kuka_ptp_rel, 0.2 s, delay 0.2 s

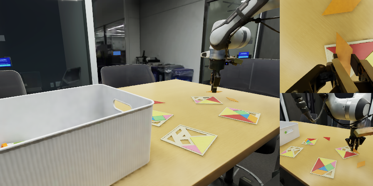R joints -49 30 32 -106 -23 134 -53, 612 -225 53, 4 -3 -100, -74 67 -5, 28. Camera 26 535 273, 86 -45 -26, -47 -88 -2

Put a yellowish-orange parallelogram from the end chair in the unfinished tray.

PTP_REL {A1 1.17, A2 1.33, A3 -0.54, A4 0.90, A5 -0.68, A6 0.10, A7 0.96}
GRIP(0.0)
